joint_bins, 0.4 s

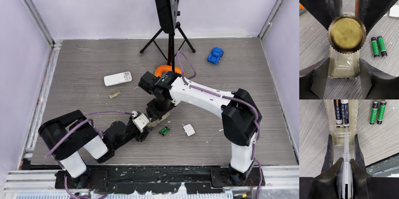R joints 51 108 88 -63 1 103, 220 19 104, 8 8 -99, -78 -61 -12, 13. L joints -51 96 8 73 -1 8, 222 41 46, 61 -74 -26, -79 -60 -14, 49. Camera -177 12 958, 49 2 -87, -1 -100 -3

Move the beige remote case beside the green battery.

91 125 128 123 75 91 0 128 129 128 128 128 128 88
